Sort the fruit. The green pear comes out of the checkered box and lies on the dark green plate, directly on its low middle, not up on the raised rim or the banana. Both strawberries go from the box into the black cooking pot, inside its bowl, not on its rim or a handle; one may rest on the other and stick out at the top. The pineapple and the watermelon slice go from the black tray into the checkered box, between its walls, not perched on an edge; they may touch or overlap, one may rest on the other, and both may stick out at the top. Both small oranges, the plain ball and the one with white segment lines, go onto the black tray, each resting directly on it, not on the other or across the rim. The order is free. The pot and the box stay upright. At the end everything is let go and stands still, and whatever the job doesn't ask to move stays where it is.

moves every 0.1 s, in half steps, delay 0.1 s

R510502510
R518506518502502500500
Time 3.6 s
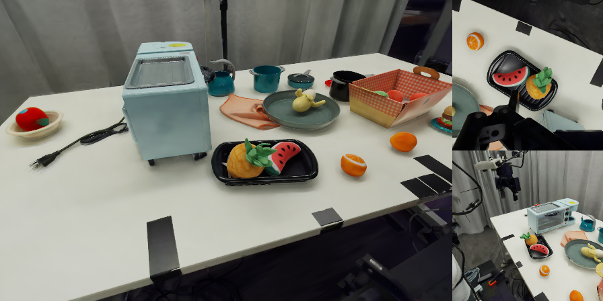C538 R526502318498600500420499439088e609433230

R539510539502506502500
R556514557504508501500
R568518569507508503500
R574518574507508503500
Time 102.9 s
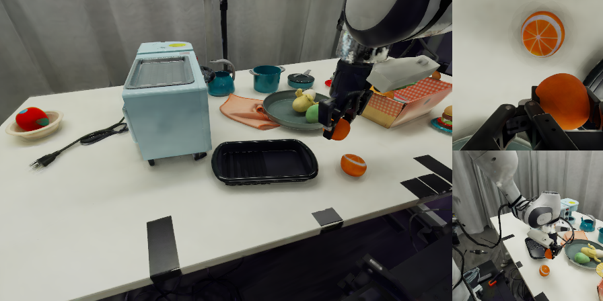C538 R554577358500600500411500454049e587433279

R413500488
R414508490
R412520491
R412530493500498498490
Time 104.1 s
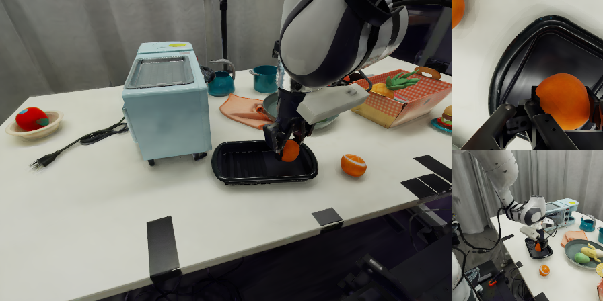C538 R528589353501600499412501452049e574439288

R483520508
R486518509
R488518509
R490518508
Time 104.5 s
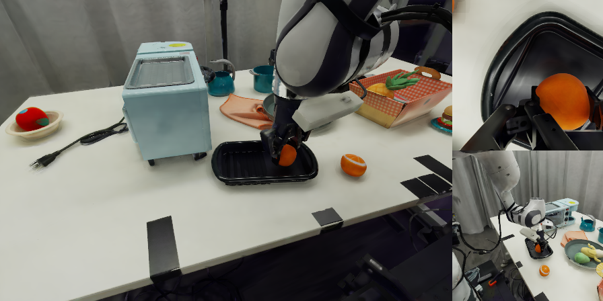C538 R527592353501600499412501452049e572441290

R492516508
R492512508
R492506508
R492502508
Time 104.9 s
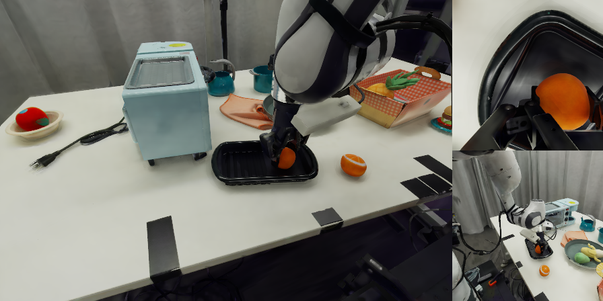C538 R527594353501600499412501452049e571442291

R492500508
R492500508502500502518
R493502506502500502518
R497502503500500502518
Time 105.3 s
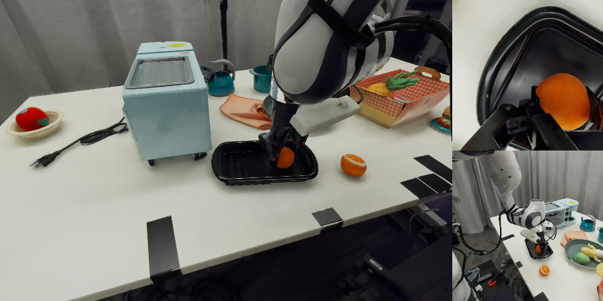C538 R526594354501600500412501452054e571442291

R498502502500500500512
hold
hold
hold
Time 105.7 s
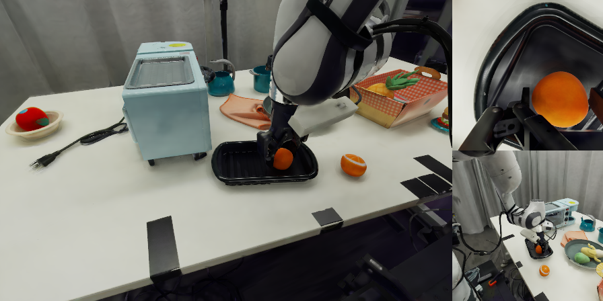C538 R526594354500600500412501452067e571442292

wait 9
R502490498
R502480498
R507454496
R515430495
R531410491500502502500
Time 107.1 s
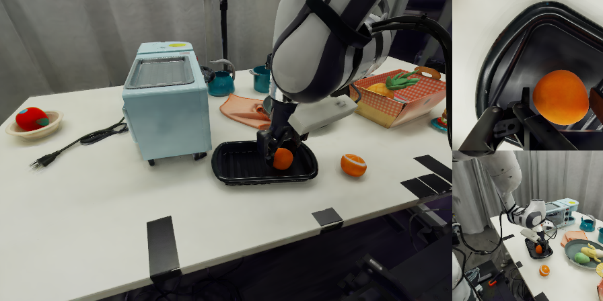C538 R526593354501600500412501452067e572441291

R545400488
R565408480500504502506
R579418470500502502506
R593434465500500502508
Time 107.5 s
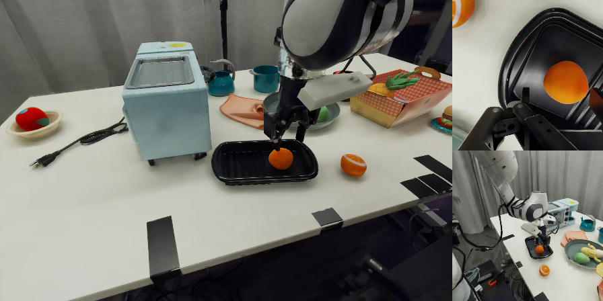C538 R532580355501600500410501456071e579436283

R599446464500500502500
R603458463
R603464463500500502500
R601470464500498502505
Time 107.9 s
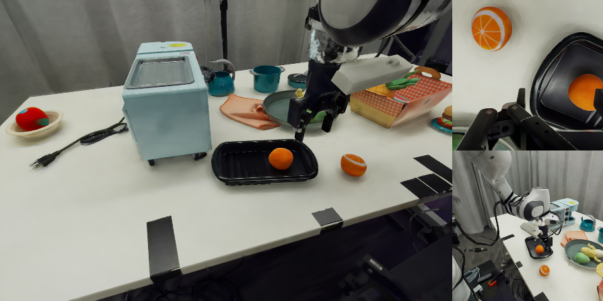C538 R546575353501600500409501459075e586432276

R595474465500498502505
R571478468
R561482470
R551486472500496502500
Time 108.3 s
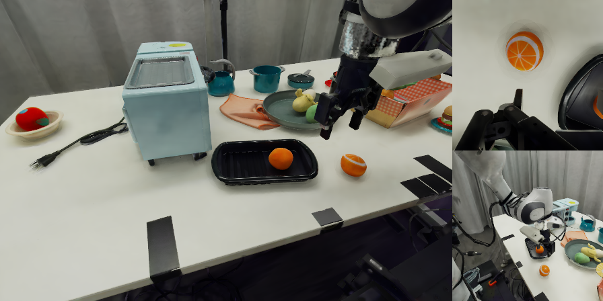C538 R556573351502600500408501460080e591430271

R548490475
R544492476
R535492480
R527494482501496504500
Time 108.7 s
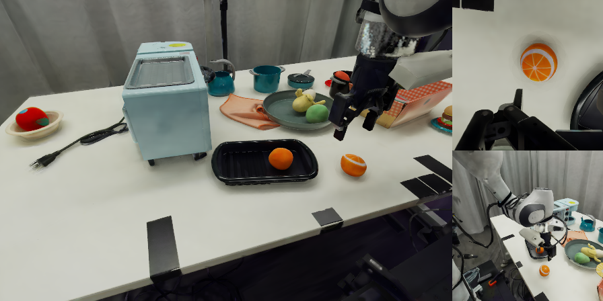C538 R563573349502600499408502461080e593429268

R521498485501496504500
R519502486503494503500
R519504486503494503500
R520506487503494505500
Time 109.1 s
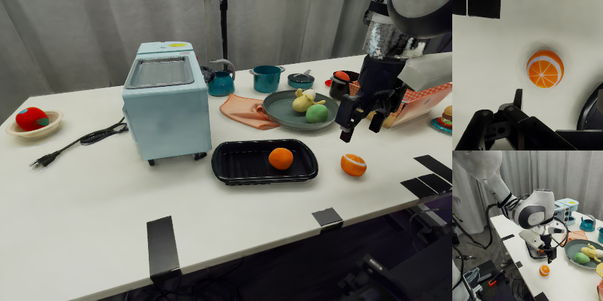C538 R566573348502600498408502462080e594429268

R516504490503494505500
R511500494503494505500
R505498495503496505500
R501496496505496505500
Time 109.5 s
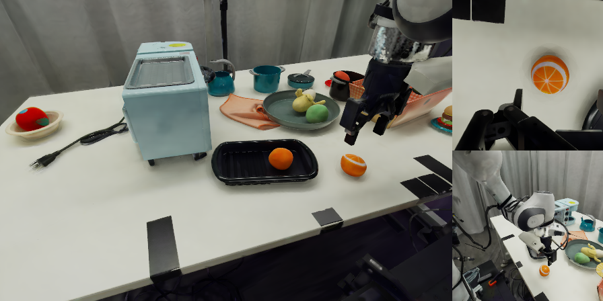C538 R568575347502600498408501462080e594429268

R501496496505496505500
R501496496503496505500
R503496493503496503500
R501494494
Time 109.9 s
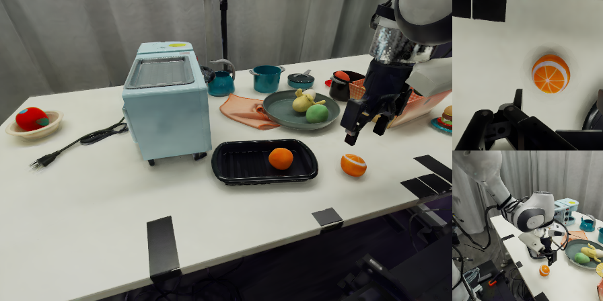C538 R568575348502600499408501460080e595429267

R497494495
R495496497
R496498499
R496500499
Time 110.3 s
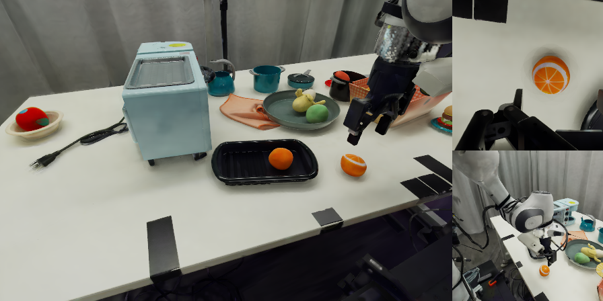C538 R568574347500600500408501460080e596429266

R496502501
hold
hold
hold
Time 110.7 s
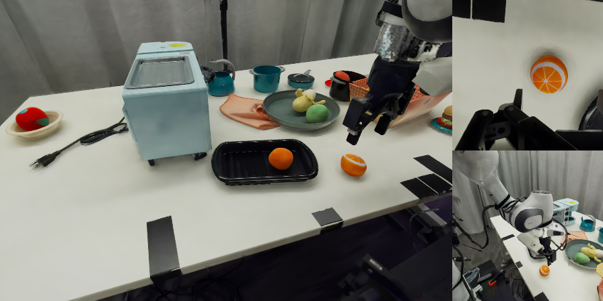C538 R568574347500600500408500460080e595429266

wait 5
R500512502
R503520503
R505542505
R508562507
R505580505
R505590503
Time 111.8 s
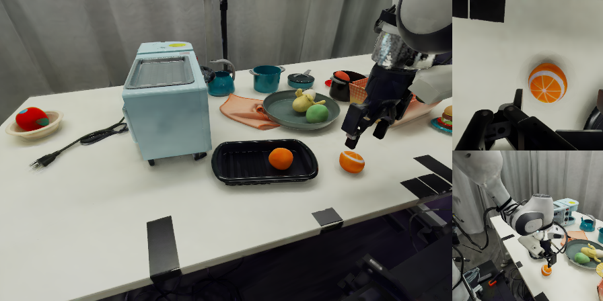C538 R568578347500600500408500460080e594430270

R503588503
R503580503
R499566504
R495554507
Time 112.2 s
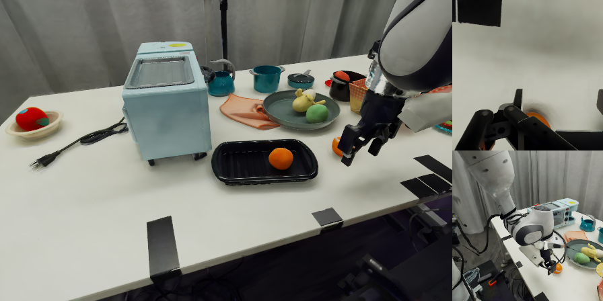C538 R570591346500600500408500461080e588433281

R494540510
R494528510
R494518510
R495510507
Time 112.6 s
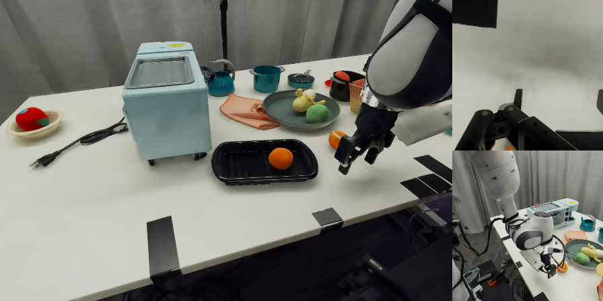C538 R570596347501600500408501461080e585435286

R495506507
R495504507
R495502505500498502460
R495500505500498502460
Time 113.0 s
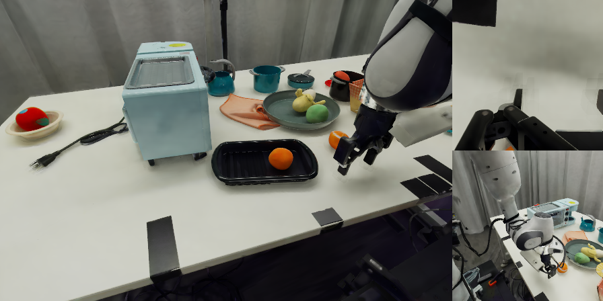C538 R569596347501600500408501460078e584436287

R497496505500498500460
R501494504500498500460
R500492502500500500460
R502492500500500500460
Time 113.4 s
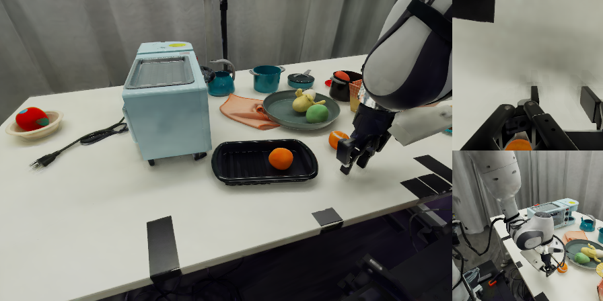C538 R569596347500600500408500460041e585436287

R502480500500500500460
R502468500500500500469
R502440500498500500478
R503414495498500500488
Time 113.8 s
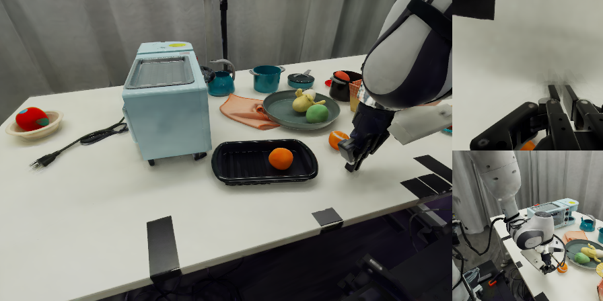C538 R568594348500600500408500460004e586435285

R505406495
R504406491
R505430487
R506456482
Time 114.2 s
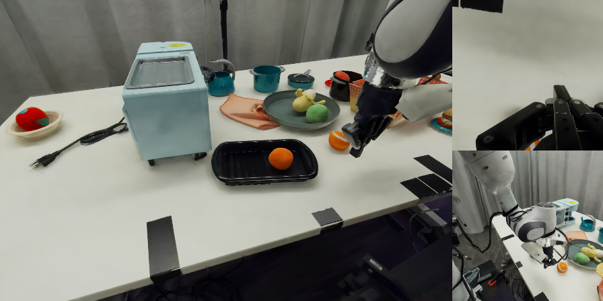C538 R568583350499600500409499458001e590432278

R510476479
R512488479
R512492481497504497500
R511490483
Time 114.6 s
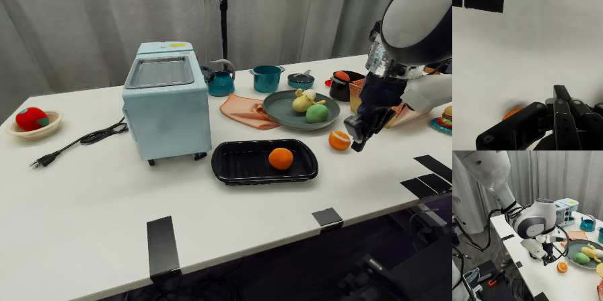C538 R568582349499600500409499458001e591431274

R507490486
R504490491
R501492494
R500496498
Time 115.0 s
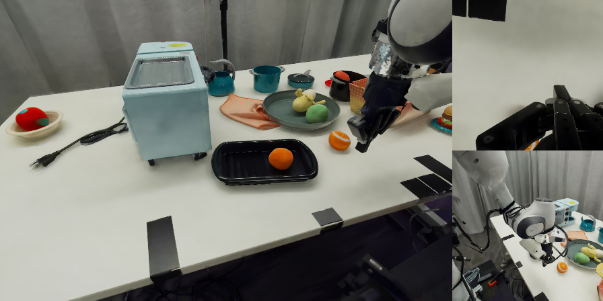C538 R569580348500600500408500460001e592430273

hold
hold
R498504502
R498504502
